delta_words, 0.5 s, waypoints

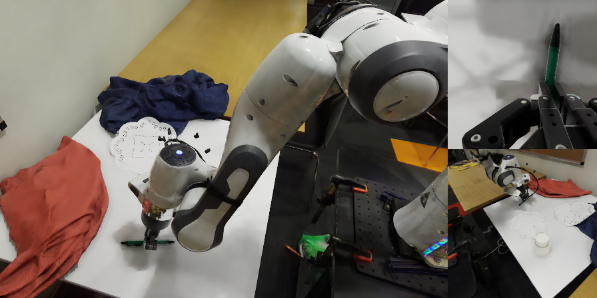R -144 731 396, -26 97 -2, 8 0 -100, 10. Camera 747, 6 68 73, 100 -9 0

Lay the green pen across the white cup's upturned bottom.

R right 2 up 8 near 2 cw 1 tipright 2 close 10
